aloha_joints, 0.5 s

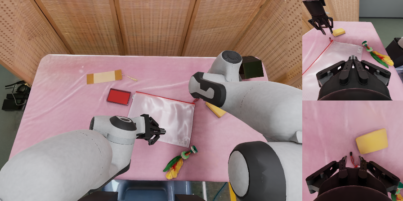R joints 0 28 -3 -117 2 144 18, 595 -290 59, -1 -1 -100, -93 -37 1, 41. L joints -35 11 8 -146 -105 135 107, 383 -65 93, 9 -79 -61, -99 -11 0, 1. Camera 233 -13 862, 37 0 -93, 3 -100 1
[-0.612, 0.196, 0.144, -2.556, -1.829, 2.361, 1.861, 0.02, -0.003, 0.487, -0.061, -2.036, 0.038, 2.517, 0.311, 0.49]

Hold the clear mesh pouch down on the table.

[-0.603, 0.358, 0.124, -2.482, -1.963, 2.288, 1.996, 0.00, -0.006, 0.499, -0.059, -2.033, 0.038, 2.528, 0.311, 0.49]
